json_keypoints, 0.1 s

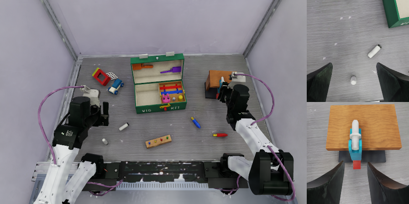R 359 -325 165, 93 -10 -34, -11 -99 -1, 37. L 207 275 212, 76 -7 -64, -9 -100 -1, 71. Camera -159 17 955, 50 2 -87, 0 -100 -2
{"right": {"points": [246.6, -313.0, 206.4, 361.7, -296.4, 165.4, 355.8, -352.8, 165.1]}, "left": {"points": [115.3, 283.4, 289.0, 202.5, 230.1, 211.4, 211.0, 320.8, 212.0]}}

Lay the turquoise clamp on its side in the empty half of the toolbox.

{"right": {"points": [249.5, -311.8, 207.6, 364.9, -294.9, 167.3, 358.8, -352.4, 167.1]}, "left": {"points": [115.6, 283.5, 288.9, 202.6, 230.2, 211.2, 211.2, 320.4, 211.7]}}
